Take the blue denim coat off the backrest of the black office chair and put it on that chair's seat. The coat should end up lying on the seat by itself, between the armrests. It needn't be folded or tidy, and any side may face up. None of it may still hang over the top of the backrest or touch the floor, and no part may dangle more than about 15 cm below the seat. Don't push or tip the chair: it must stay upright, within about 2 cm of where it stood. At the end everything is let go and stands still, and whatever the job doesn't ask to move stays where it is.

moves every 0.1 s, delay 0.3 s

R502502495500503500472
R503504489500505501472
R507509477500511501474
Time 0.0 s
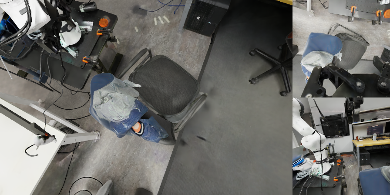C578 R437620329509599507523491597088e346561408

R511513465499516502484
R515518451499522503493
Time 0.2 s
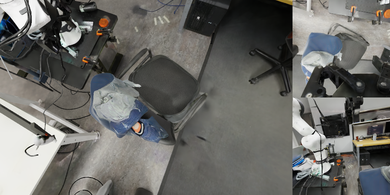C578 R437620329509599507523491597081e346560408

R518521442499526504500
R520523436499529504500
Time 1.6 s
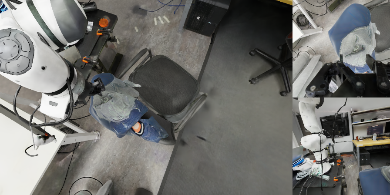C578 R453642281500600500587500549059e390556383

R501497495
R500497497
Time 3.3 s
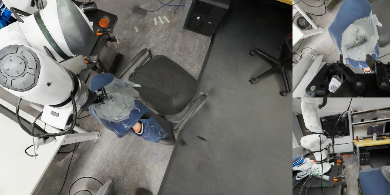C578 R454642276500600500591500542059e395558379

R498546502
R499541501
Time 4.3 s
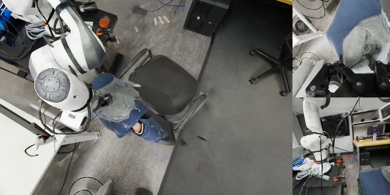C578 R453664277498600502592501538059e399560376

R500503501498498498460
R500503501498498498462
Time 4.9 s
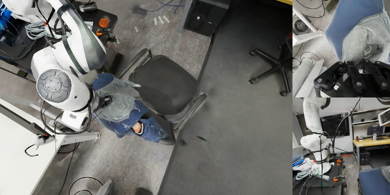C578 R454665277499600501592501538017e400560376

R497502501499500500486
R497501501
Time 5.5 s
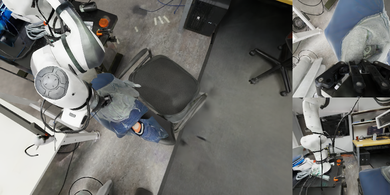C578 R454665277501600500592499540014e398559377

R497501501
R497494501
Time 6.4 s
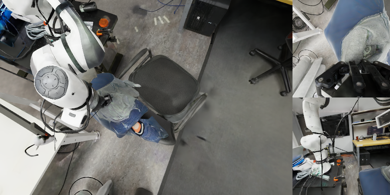C578 R454665277501600500591499540013e398559377

R498440498
R503455497499502498490
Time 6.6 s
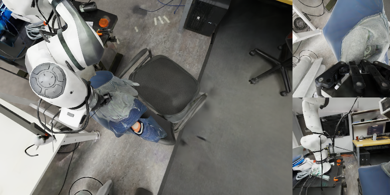C578 R454658278499600501591500541014e397559378

R505466497
R506470497
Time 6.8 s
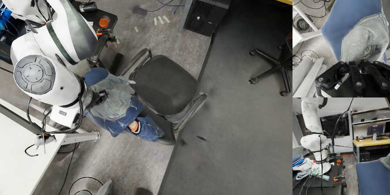C578 R452651278498600501591501541014e395558379

R506470497
R506470497
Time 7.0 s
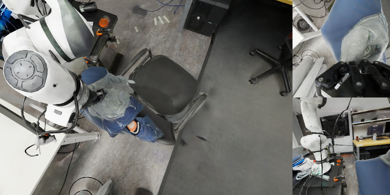C578 R452648278499600501591501541014e394557380

R506472496
R506477497
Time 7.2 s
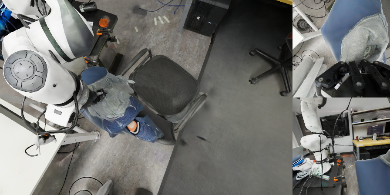C578 R452648278499600501591501541014e394557380

R504485498
R503494500
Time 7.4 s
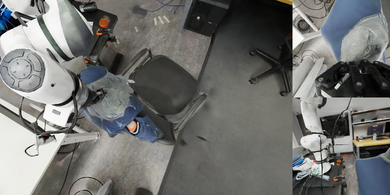C578 R452646278499600502591501541014e393557380

R502501502
R501505502
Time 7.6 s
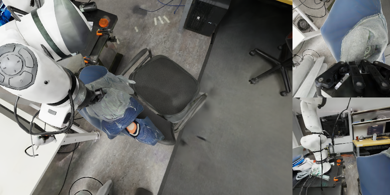C578 R453641277500600500592500540014e393557380

R501505502
R501505501
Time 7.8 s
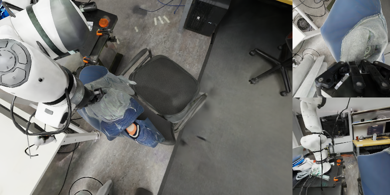C578 R453640277500600500592500539014e393557380

R501504500
R501503500
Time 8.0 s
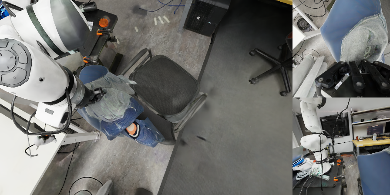C578 R453640277500600500592500540014e393557380

R501502499
R501501498
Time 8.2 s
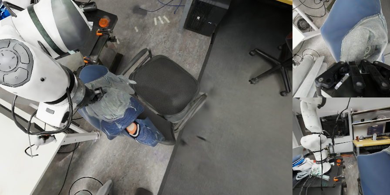C578 R453640277500600500592500540014e393557380

R501501498
R501500498
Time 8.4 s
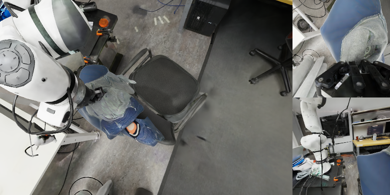C578 R453641278500600501592500540014e393557380

R502500498
R502500498
R501500499
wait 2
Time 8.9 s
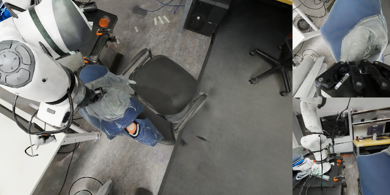C578 R453641278500600501592500540014e393557380

hold
R501491500
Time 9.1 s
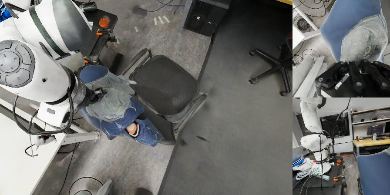C578 R453641277500600500592500540014e393557380

R501482500
R501459501
R500439502
R500416507
R500402510
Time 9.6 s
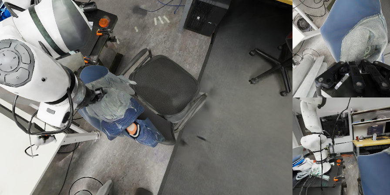C578 R454639277500600500592500540014e393557380

R503395515500500500490
R506395518
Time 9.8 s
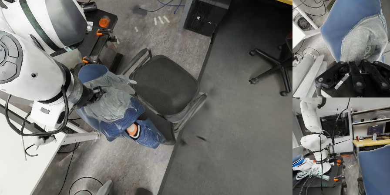C578 R454632276501600500592500540014e393557381

R515402525
R524409530
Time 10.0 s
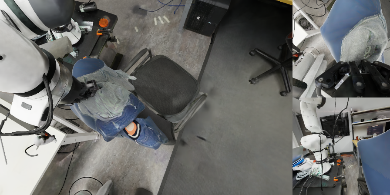C578 R454618278501600500591499540014e392557381

R532430533
R538449532
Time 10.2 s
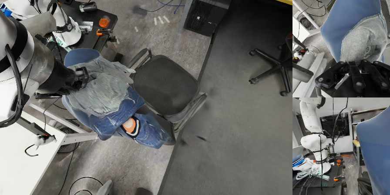C578 R454602280502600499591498541014e392557381

R545474535500502503490
R549491539500502503490
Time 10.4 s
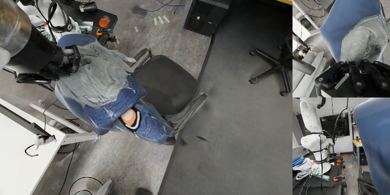C578 R456588286503600499591498541014e393557381

R557502550500501502490
R562506559500500502490
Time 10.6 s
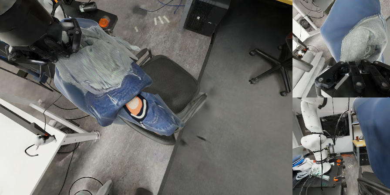C578 R460581291504600499591497541014e395557381

R563510565500499502490
R563514567499499503490
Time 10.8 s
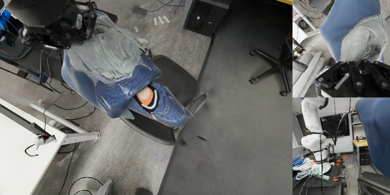C578 R467578296503600499591497541014e398558381

R560526563498499502490
R558537558498499502490
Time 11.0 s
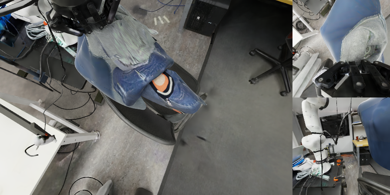C578 R479579308503600500590497543014e400558383

R554551552498499501490
R549561548498499501490
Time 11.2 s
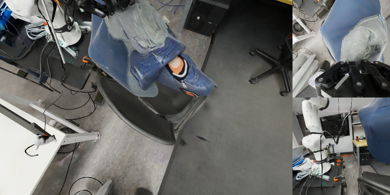C578 R489581320503600501590497544014e402558385

R544569545497499501490
R540573544497499501490
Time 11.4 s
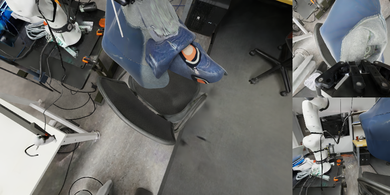C578 R497584328502600501589497545014e403558387

R538574544497498501490
R537575544498498501490
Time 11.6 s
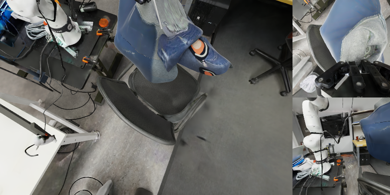C578 R508594338502600501588497547014e404558389

R535576541498498501490
R535578539498498501490
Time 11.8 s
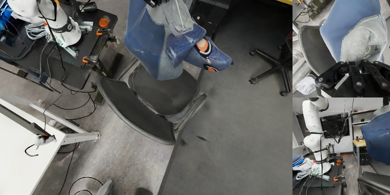C578 R515605346502600501588498548014e405558391

R533580536498497500490
R532582535498497500490
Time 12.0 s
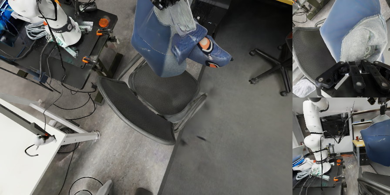C578 R521617353502600501587498550014e407559392

R530584533498498500490
R529585532498498500490
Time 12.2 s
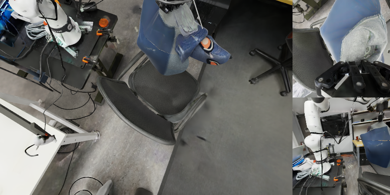C578 R526629360501600501586498551014e410560393

R527586530
R526587528
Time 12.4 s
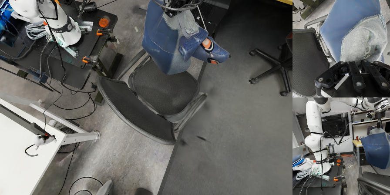C578 R530638365502600501585498553014e413561394

R525585526
R525583525
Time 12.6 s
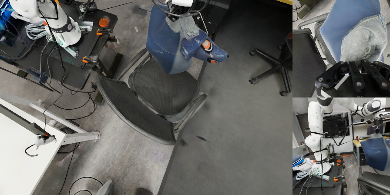C578 R536654372502600500584499554014e419564395

R523579523
R522576521
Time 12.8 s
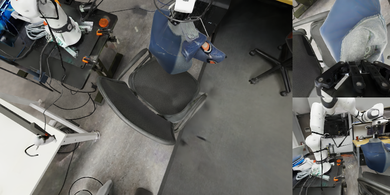C578 R540667377502600500584499555014e425568396

R517572514
R514570508
